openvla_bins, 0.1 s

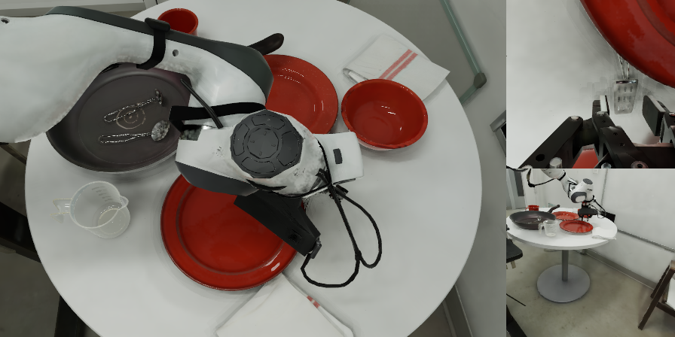R 121 22 681, 32 14 94, -76 -54 35, 40. Camera 640, 1 -45 -89

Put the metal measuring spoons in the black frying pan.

128 129 129 128 128 128 113
